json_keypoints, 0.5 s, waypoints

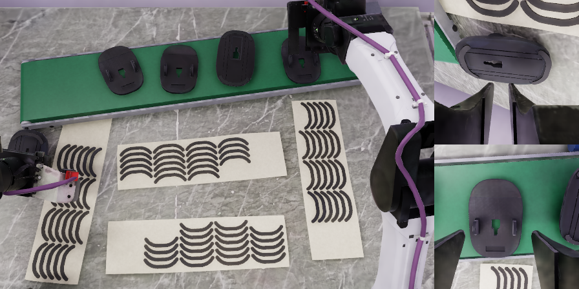R 570 -209 108, 66 8 -74, 13 -99 1, 79. L 286 366 71, 45 -6 -89, -88 12 -45, 18. Camera 2 -5 863, 39 -1 -92, 3 -100 2
{"right": {"points": [490.4, -218.4, 197.3, 563.7, -159.4, 107.9, 576.4, -257.8, 108.4]}, "left": {"points": [232.5, 373.3, 177.8, 269.6, 368.6, 62.2, 303.3, 363.9, 79.5]}}

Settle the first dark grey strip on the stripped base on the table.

{"right": {"points": [490.3, -218.6, 197.2, 563.7, -159.8, 107.7, 576.3, -257.9, 108.3]}, "left": {"points": [305.2, 367.9, 201.4, 322.3, 365.5, 81.1, 358.7, 359.8, 92.6]}}
